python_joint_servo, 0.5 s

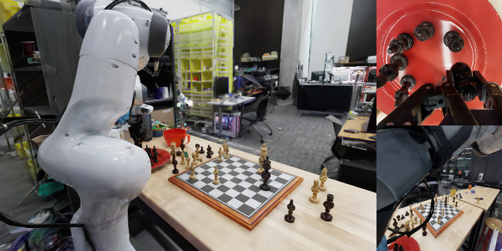R joints 20 20 37 -116 -18 131 67, 345 488 77, 1 -1 -100, 0 100 -1, 27. Camera -100 -405 431, 64 73 -26, 75 -66 -3
arm.servo_j([0.341, 0.352, 0.648, -2.016, -0.316, 2.294, 1.172])
arm.gripper.move(0.027)

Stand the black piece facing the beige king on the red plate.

arm.servo_j([0.345, 0.373, 0.647, -1.987, -0.316, 2.282, 1.171])
arm.gripper.move(0.000)
